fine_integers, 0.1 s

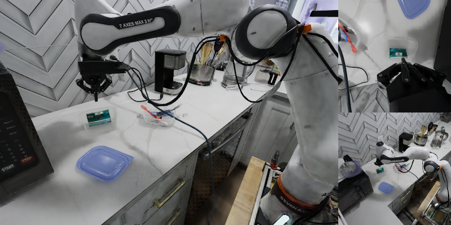R 735 198 137, 14 4 -99, 34 94 8, 0. Camera 155 508 446, 49 -70 -52, -80 -60 5
73452,19791,13716,5269,29664,946,24

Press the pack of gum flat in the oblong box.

73602,19658,13130,2228,30133,687,35
